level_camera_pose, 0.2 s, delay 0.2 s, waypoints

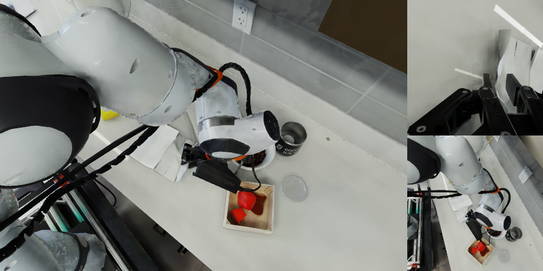R -49 783 289, -57 82 5, -80 -57 20, 21. Camera 820, 0 90 44, 100 0 0
R488696322443582505420443520021

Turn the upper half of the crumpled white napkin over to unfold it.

R488696322446584504418446520020
